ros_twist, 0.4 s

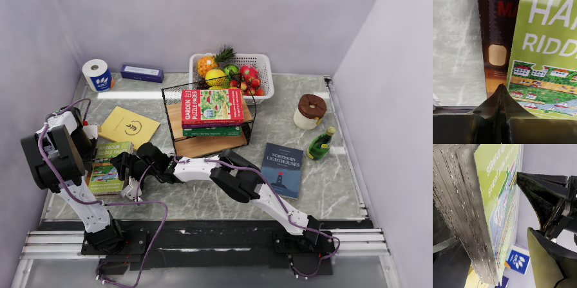R 258 326 62, -4 92 -40, -1 40 92, 65. L 260 433 47, -6 -2 -100, 5 -100 1, 0. Camera -187 9 973, 51 -3 -86, -2 -100 3

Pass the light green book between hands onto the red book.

right_twist: {linear: {x: -0.001, y: 0.001, z: -0.002}, angular: {x: 0.00, y: 0.00, z: 0.00}}
right_gripper: {position: 0.064}
left_twist: {linear: {x: 0.014, y: 0.006, z: 0.024}, angular: {x: 0.02, y: -0.05, z: 0.02}}
left_gripper: {position: 0.000}
